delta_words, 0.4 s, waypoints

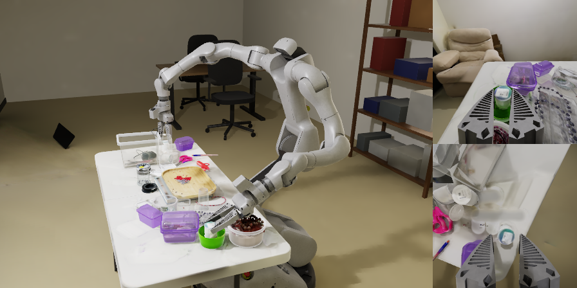R -305 796 2267, 0 100 0, -71 0 71, 73. L -16 784 1279, -81 50 -29, -34 0 94, 48. Camera 856, 0 34 94, 100 0 0

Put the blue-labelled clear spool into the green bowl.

R down 12 near 1 tipaway 0 open 1 L left 1 down 11 away 1 tipaway 0 close 6
